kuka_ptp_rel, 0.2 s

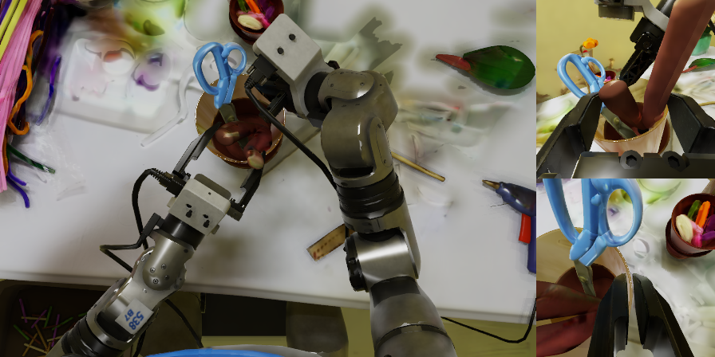R joints -51 -8 7 1 -27 69 68, 346 -31 117, 36 58 -73, 78 -62 -10, 6. L joints -1 26 -34 -33 -3 14 12, 261 1 146, 85 -52 -5, -53 -84 -16, 59. Camera 147 -2 704, 13 -6 -99, -1 -100 6

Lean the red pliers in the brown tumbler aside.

R: GRIP(0.0)
L: PTP_REL {A1 -0.20, A2 -0.71, A3 -1.10, A4 -0.09, A5 1.65, A6 1.01, A7 1.17}
L: GRIP(17.2)
